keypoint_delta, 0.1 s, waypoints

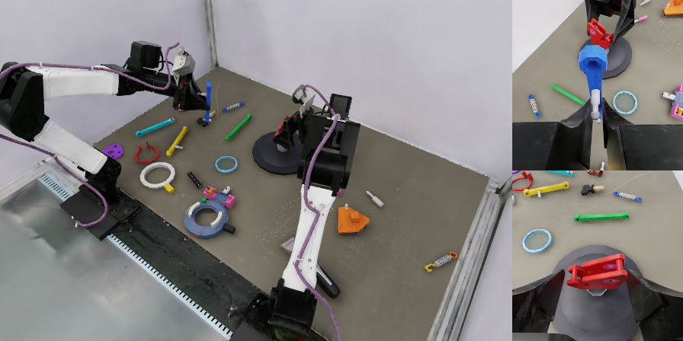R 83 676 800, -78 26 57, 59 0 81, 85. L -145 575 801, 95 30 3, -1 14 -99, 11. Camera 776, 0 73 68, 100 1 0

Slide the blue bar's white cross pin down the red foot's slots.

R500500500533501545467500455 L500501501500497510500499488
